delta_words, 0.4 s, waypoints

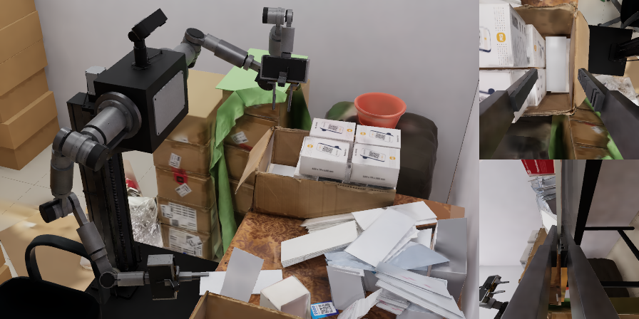R -109 1328 1289, 100 -2 4, 2 100 2, 3. L 146 978 1755, -6 96 -27, -97 1 25, 48. Camera 1331, 0 56 83, 100 0 0

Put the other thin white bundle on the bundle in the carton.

R right 13 up 91 away 110 tipaway 11 ccw 18 tipright 14 close 3 L up 2 near 2 tipaway 0 open 1
